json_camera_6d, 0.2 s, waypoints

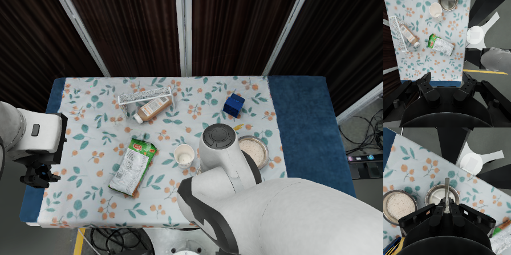R 77 177 790, 6 49 87, -88 43 -18, 8. L -313 73 570, 0 36 93, 3 93 -36, 85. Camera 880, 0 -39 -92
{"right": {"position": [0.077, 0.177, 0.790], "rotation": [0.466, 0.757, -0.459, -0.883, 0.433, -0.183], "gripper": 0.008}, "left": {"position": [-0.313, 0.073, 0.570], "rotation": [1.000, -0.029, 0.006, 0.030, 0.933, -0.360], "gripper": 0.085}}

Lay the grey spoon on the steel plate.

{"right": {"position": [0.076, 0.177, 0.798], "rotation": [0.466, 0.759, -0.454, -0.883, 0.433, -0.182], "gripper": 0.000}, "left": {"position": [-0.313, 0.073, 0.570], "rotation": [1.000, -0.029, 0.006, 0.030, 0.933, -0.360], "gripper": 0.085}}
